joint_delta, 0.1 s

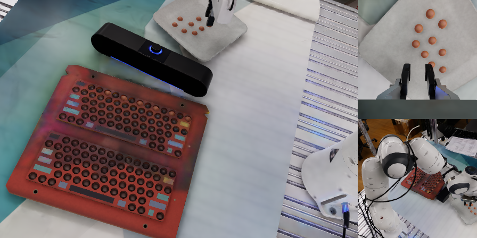R joints -24 16 -11 -136 5 151 -17, 411 -298 67, -2 0 -100, 39 -92 0, 24. Camera 385 415 733, 1 -50 -87, -93 -31 18

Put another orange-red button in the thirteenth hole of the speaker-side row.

R480545518521531529461499
